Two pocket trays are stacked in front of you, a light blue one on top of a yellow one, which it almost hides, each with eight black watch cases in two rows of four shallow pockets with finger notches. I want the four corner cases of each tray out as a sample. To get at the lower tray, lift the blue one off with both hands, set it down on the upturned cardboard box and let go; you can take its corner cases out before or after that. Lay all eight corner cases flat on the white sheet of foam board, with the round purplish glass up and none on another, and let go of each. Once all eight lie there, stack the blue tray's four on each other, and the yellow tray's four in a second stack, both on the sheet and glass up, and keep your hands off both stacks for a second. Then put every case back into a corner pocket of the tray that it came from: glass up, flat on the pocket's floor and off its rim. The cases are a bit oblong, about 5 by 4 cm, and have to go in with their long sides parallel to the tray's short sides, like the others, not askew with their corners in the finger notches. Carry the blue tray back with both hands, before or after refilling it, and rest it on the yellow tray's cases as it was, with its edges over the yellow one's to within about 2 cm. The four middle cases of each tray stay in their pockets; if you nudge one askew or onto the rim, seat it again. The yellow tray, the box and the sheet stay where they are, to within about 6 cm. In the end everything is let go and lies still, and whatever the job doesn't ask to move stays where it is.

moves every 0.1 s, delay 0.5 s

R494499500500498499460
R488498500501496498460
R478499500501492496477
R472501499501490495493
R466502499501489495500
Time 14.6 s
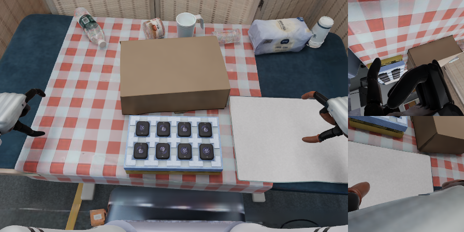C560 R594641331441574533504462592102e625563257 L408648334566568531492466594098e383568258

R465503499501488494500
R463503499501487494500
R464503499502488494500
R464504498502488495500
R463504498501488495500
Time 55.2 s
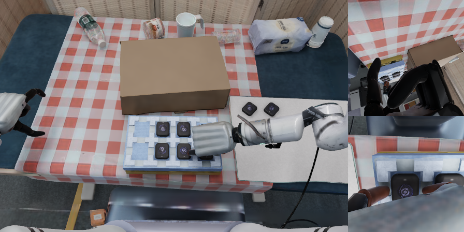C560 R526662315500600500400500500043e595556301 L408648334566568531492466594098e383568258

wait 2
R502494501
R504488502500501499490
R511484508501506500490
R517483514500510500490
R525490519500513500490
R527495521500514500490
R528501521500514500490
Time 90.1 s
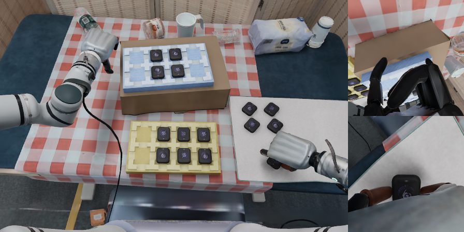C560 R581672312500600500423500564039e623563264 L452646385540589521509473596074e407581292

R503504500
R503505500500501501490
R504506500
R504506499500501500490
R502504499
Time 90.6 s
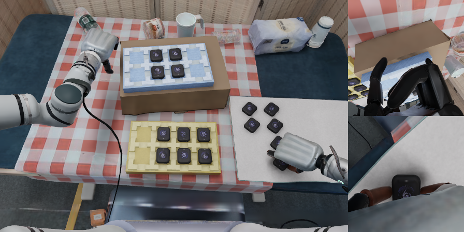C560 R586674312500600500426500567039e623566263 L452646385540589521509473596074e407581292

R501502499
hold
hold
hold
hold
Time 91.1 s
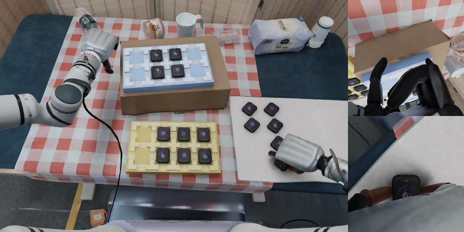C560 R588677312500600500426500568039e623568262 L452646385540589521509473596074e407581292

R500500500500500500520
R500500500500500500520
R500499500500500500511
hold
R499492500
R497486501
R490480505500497500500
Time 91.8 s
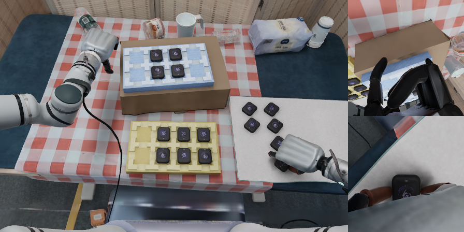C560 R588677311500600500426500568043e623568262 L452646385540589521509473596074e407581292

R482477507500494500500
R474479510500491500500
R469483510500489500500
R466487512501488500500
R466491512501488500500
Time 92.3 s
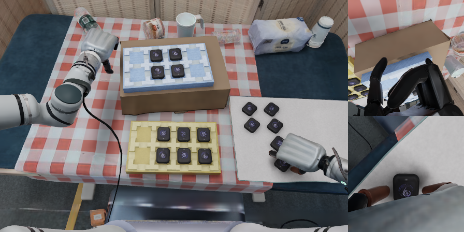C560 R587673311500600500426500567047e623565263 L452646385540589521509473596074e407581292

R466494511500489500500
R464495511500488500500
R463496511500488500500
R464497512501488500500
R465499512501488500500
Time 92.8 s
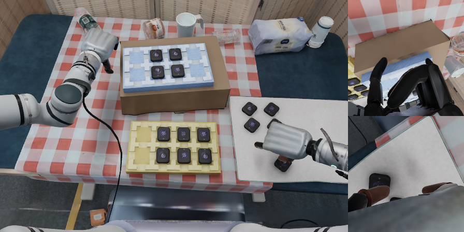C560 R574665316500600500416500554047e621557271 L452646385540589521509473596074e407581292

R465500512500488500500
R465501511500488499500
R466502511501487499500
R467503510501488500500
R470503510501489500500
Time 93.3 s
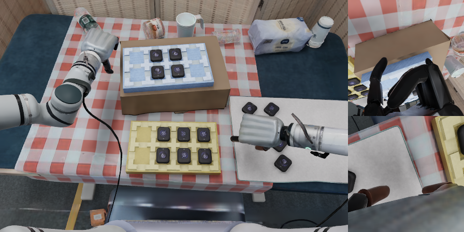C560 R556663322499600500407500536047e614557283 L452646385540589521509473596074e407581292

R478502507501492500500
R483502506501494500500
R485503505500495500500
R485502505500495500500
R488502504500495500500
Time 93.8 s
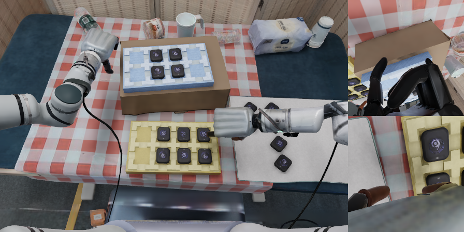C560 R539664328500600499401500516047e603559295 L452646385540589521509473596074e407581292

R491502503501496500500
R495501501
R495501501
R494502502500498499500
R492502503
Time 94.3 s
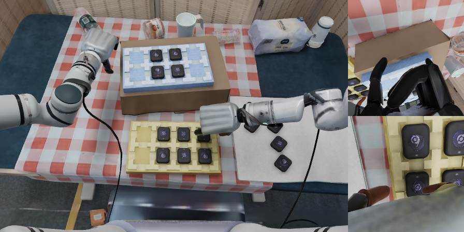C560 R531665331499600499400499507047e596561301 L452646385540589521509473596074e407581292

R493503503500497500500
R495502501
R497501501
hold
hold
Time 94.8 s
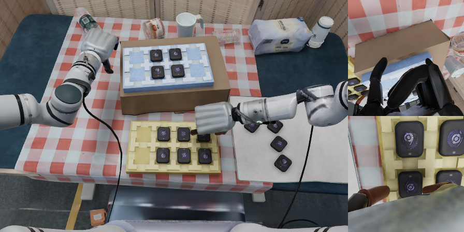C560 R528666332500600500400500503047e593562303 L452646385540589521509473596074e407581292

hold
hold
hold
hold
R500504500
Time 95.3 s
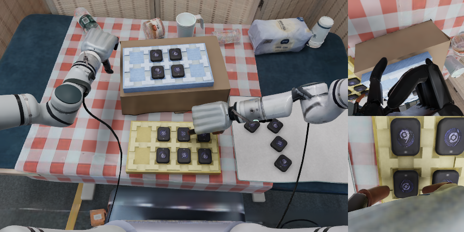C560 R526667333500600500400500501047e590564304 L452646385540589521509473596074e407581292

R500507500
R500508499
R501508500
R501506500
R501505500
R501506500
R501505500500500500470
R501503499500500500470
R501501499500500500486
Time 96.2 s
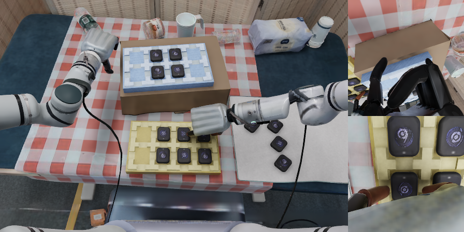C560 R526670333500600500400500501047e590566304 L452646385540589521509473596074e407581292

R501500500500500500486
R501500500500500500486
hold
R502495500500501500490
R504489500500502500490
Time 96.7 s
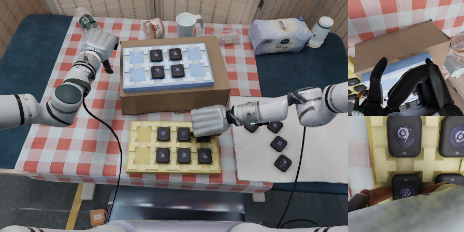C560 R526672333500600500400500500039e590567303 L452646385540589521509473596074e407581292

R515485500501508500490
R524486499501513500490
R532493497499516500490
R533497498499517501490
R535501498499518500490
R535503497499518500490
R534505497499518501490
R534507498499518501490
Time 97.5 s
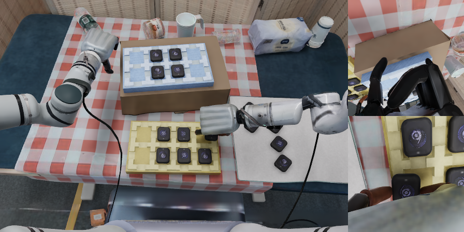C560 R534667332500600501401500513039e598563299 L452646385540589521509473596074e407581292

R532509498500517500490
R528509498500515500490
R518506497499511501490
R514505499499508501490
R512505500500507501490
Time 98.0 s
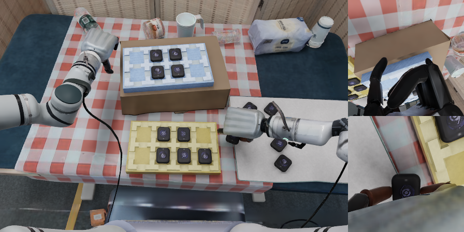C560 R551669330500600500409500542039e612564286 L452646385540589521509473596074e407581292

R513506500500507500490
R510504500500506501490
R508503500500504501490
R504502501
R503503501500502500490
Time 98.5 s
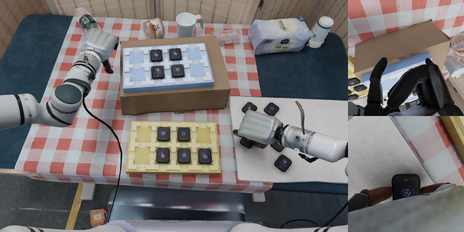C560 R563673329500600500420500560039e618568275 L452646385540589521509473596074e407581292

R504504500
R505505500500503500490
R505505500
R503503500500502500490
R502501501
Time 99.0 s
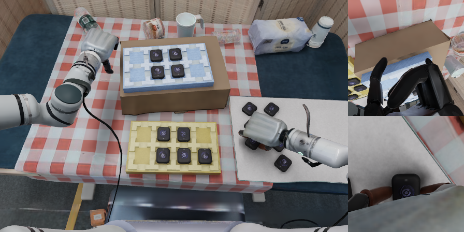C560 R567675328500600500424500565039e619571272 L452646385540589521509473596074e407581292

hold
hold
hold
R500500501500501500520
R500500501500501500520
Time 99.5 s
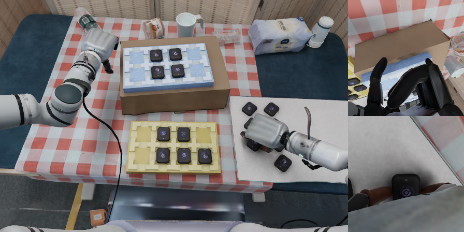C560 R569677328500600500426500568039e619573270 L452646385540589521509473596074e407581292

R500499500500500500510
R499498500500500501505
R499492500
R498487500500499500500
R492482498500495500500
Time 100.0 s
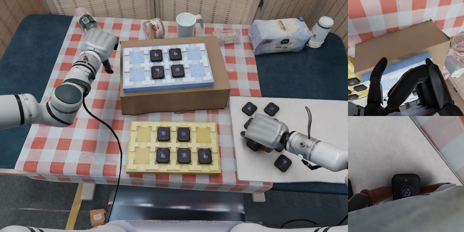C560 R569677328500600500427500568043e619573270 L452646385540589521509473596074e407581292

R486479496500492500500
R478481493500489500500
R474485491500487500500
R471489489500485500500
R471491489501485500500
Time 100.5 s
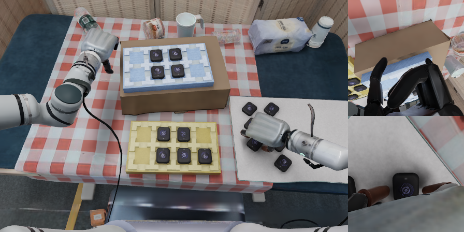C560 R568674328500600500426500567047e620570270 L452646385540589521509473596074e407581292

R470494489501484500500
R469496489500484500500
R469498490500484500500
R469499489500485500500
R471500490500485500500
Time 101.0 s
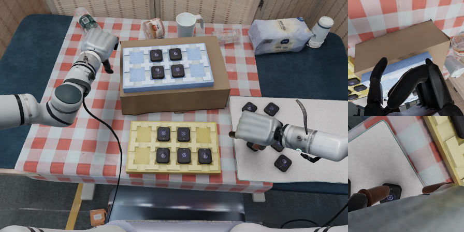C560 R556666324500600500413500550047e618562277 L452646385540589521509473596074e407581292

R474501491500487500500
R482501494501490499500
R485502494500492500500
R487503495500493500500
R488502496500494500500
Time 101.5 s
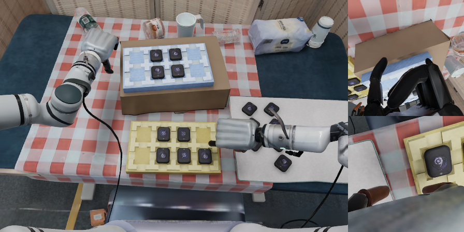C560 R540664319499600500403500524047e611561287 L452646385540589521509473596074e407581292

R490502496500495500500
R492502497500496500500
R496501498
R496501499500498500500
R495503498500497500500
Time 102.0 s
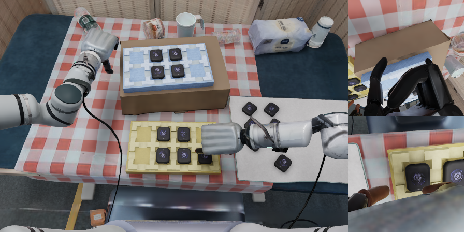C560 R531665316500600500400500508047e604561294 L452646385540589521509473596074e407581292

R494503498500497500500
R495503498500497500500
R497502499
hold
hold
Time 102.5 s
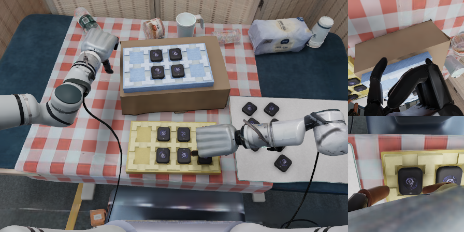C560 R528666315500600500400500503048e602562297 L452646385540589521509473596074e407581292

hold
hold
R500504499
R500507500
R500508500
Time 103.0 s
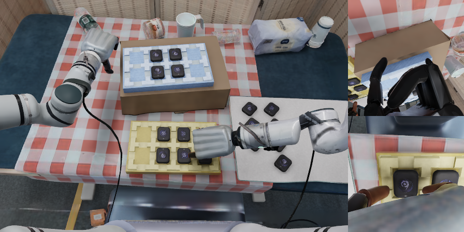C560 R526667315500600500400500500048e600563298 L452646385540589521509473596074e407581292

R500507500
R501505499
R501505500
R501506500
R501505500500500500469
R501503500500500500469
R500501500500500500485
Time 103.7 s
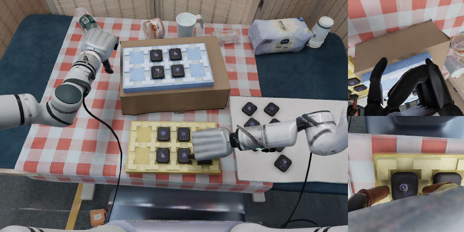C560 R526670315500600500400500499048e599565298 L452646385540589521509473596074e407581292

R500500500500500500486
R501500500500500500486
R501500500
R502495500
R504489500500502500490
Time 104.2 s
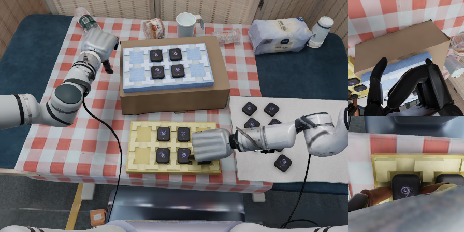C560 R526672315500600500400500499039e599567298 L452646385540589521509473596074e407581292

R512484499500506500490
R519482500500510500490
R527486500499514500490
R530488499499517500490
R533493498500518500490
R533496498500518501490
R533500498499517501490
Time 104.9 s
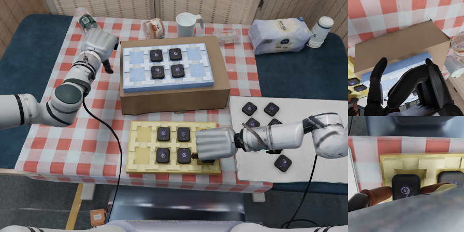C560 R530667314500600500400500504039e603563295 L452646385540589521509473596074e407581292

R533502499499517500490
R532504500500517500490
R532507499499517501490
R530510499499516501490
R525512500500514500490
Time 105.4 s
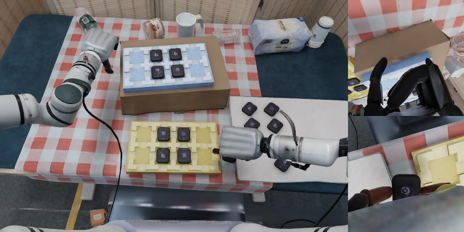C560 R546664313500600500405500533039e617561279 L452646385540589521509473596074e407581292

R517509500500510500490
R511509500500507501490
R509510501501505500490
R508510500501504500490
R507508501500504500490
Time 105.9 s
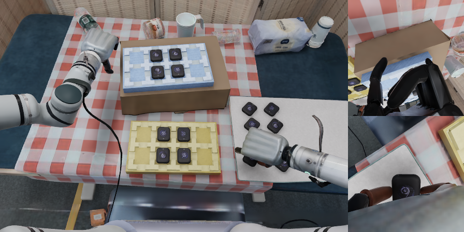C560 R562668312500600500418500558039e623564264 L452646385540589521509473596074e407581292

R505507501
R503506501
R502506500500501501490
R501506500
R501506501
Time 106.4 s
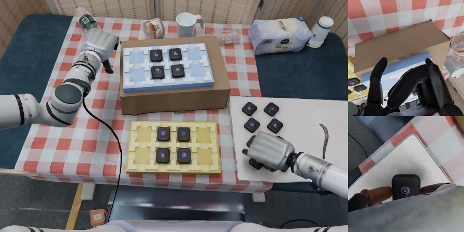C560 R567673312500600500425500566039e624569258 L452646385540589521509473596074e407581292

R500504501
hold
hold
hold
hold
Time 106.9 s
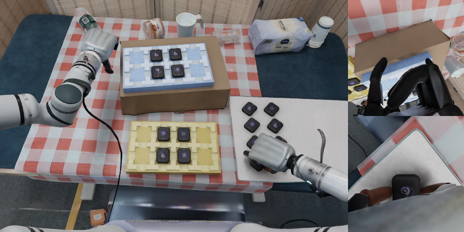C560 R569676311500600499427500568039e623572258 L452646385540589521509473596074e407581292

R499500500500501500520
R499500500500501500520
R500499500500501500509
R501497501
R502493500
R503488500
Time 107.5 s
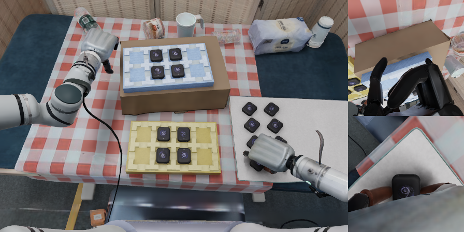C560 R569677312500600500427500568039e623573258 L452646385540589521509473596074e407581292

R511485501
R519483501
R526488502
R526494502
R522498501
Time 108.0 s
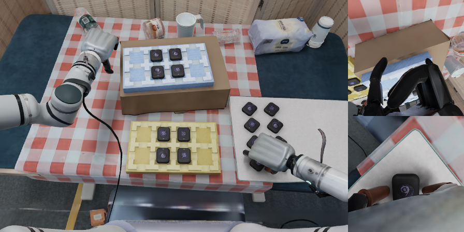C560 R569675312500600500427500568047e623571258 L452646385540589521509473596074e407581292

R518500501
R515502501
R515502501
R511502501500501499500
R509501501
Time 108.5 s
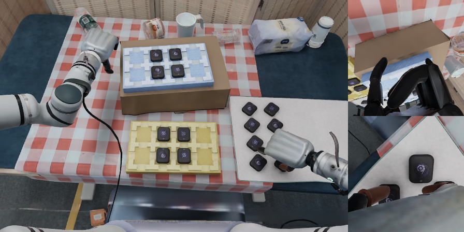C560 R579670312499600499427500569047e624563259 L452646385540589521509473596074e407581292

R505501501
R506502501
R505503501
R506505500
R505505500
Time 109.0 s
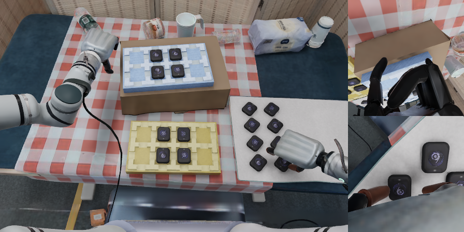C560 R585670312499600499428500569047e624562260 L452646385540589521509473596074e407581292

R503503500
hold
hold
hold
R500504501
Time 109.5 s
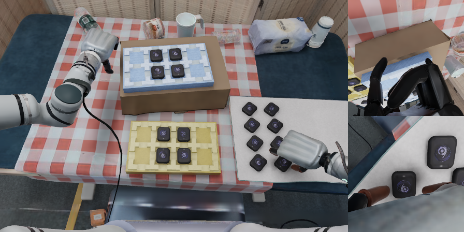C560 R588672312500600499428500569047e624563260 L452646385540589521509473596074e407581292

R500507501
R500508500
R500507500
R501505500
R501505500
R500506500
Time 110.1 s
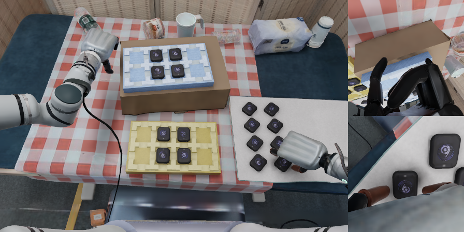C560 R588673312500600499428500569047e624564260 L452646385540589521509473596074e407581292

R500505499500499500470
R500502499500500500470
R500500500501500500486
R500500500500500500486
R501500501500500500486
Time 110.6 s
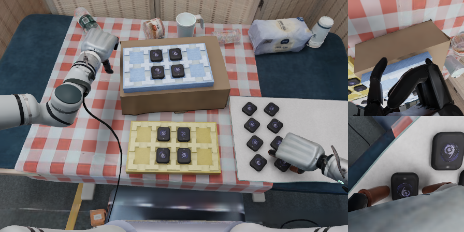C560 R588676312500600500428500569047e623567260 L452646385540589521509473596074e407581292

hold
hold
hold
hold
R500494500
